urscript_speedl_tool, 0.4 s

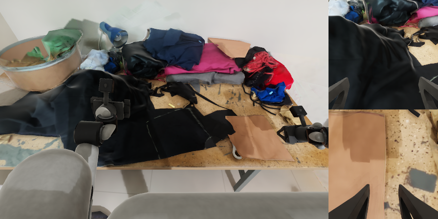R 525 587 420, -4 79 61, 100 -1 7, 36. L -191 442 468, 2 40 92, 100 6 -5, 89. Base. Camera 633, 0 72 69, 100 0 0

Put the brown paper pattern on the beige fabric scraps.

speedl(in_tool([-0.027, 0.002, 0.019, -0.01, -0.02, 0.03]), a=5) # right
rq_move(147) # right
speedl(in_tool([0.000, 0.000, 0.000, 0.00, 0.00, 0.00]), a=5) # left
rq_move(2) # left
set_base([0.000, 0.000, 0.000])
